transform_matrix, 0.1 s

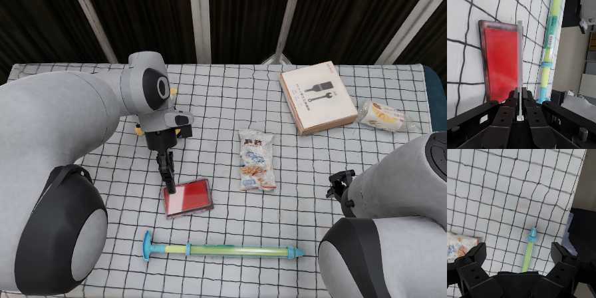R 367 -229 223, 0 1 -100, -97 -26 0, 85. L 442 140 57, -76 -21 -61, -59 -16 79, 3. Camera 246 -9 823, 38 3 -93, 9 -100 1
right matrix: 0.261 -0.965 -0.004 0.367 -0.965 -0.261 0.007 -0.229 -0.008 0.002 -1.000 0.223; gripper: 0.085
left matrix: 0.266 -0.588 -0.764 0.442 -0.964 -0.161 -0.211 0.140 0.001 0.793 -0.610 0.057; gripper: 0.003

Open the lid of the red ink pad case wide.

left matrix: 0.264 -0.650 -0.713 0.436 -0.965 -0.179 -0.194 0.144 -0.001 0.739 -0.674 0.070; gripper: 0.000
